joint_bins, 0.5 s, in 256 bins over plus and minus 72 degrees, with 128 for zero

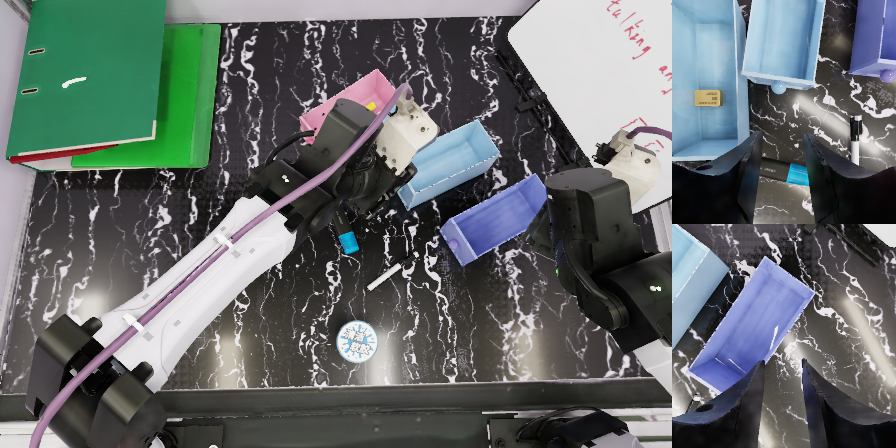R joints 19 73 59 -41 30 36, 307 -275 164, 63 -32 -71, -46 -89 -1, 27. L joints -39 114 92 -24 14 11, 383 -45 130, 38 -61 -69, -83 -56 3, 32. Camera 141 26 762, 27 0 -96, -2 -100 -1

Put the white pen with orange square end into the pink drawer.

128 128 128 128 128 128 83 106 128 112 127 115 116 98
